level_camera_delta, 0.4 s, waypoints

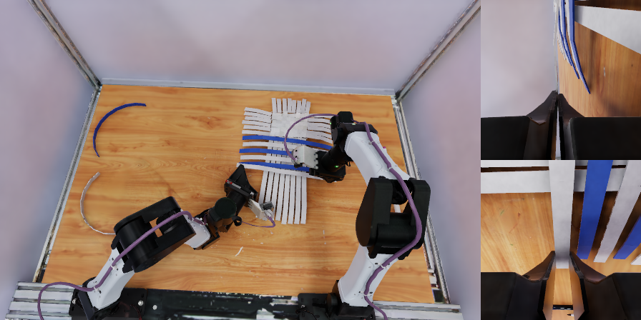R 278 827 313, -18 98 -4, 11 6 99, 14. L 5 808 333, 49 15 86, -4 99 -15, 1. Camera 855, 0 91 41, 100 0 0

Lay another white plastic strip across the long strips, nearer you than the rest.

R508502496498500497486 L489501505500494501523
